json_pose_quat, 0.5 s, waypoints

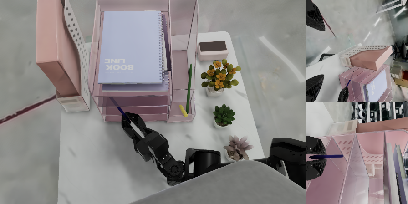R 455 88 87, 84 51 -19, 52 -85 0, 9. L 265 448 373, 75 -29 -59, -36 -93 -1, 92. Camera 142 33 885, 41 -4 -91, -11 -99 0
{"right": {"position": [0.455, 0.088, 0.087], "rotation": [0.172, -0.743, -0.209, -0.613], "gripper": 0.009}, "left": {"position": [0.265, 0.448, 0.373], "rotation": [0.081, 0.877, -0.166, 0.444], "gripper": 0.092}}

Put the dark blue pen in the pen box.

{"right": {"position": [0.449, 0.087, 0.103], "gripper": 0.002}}
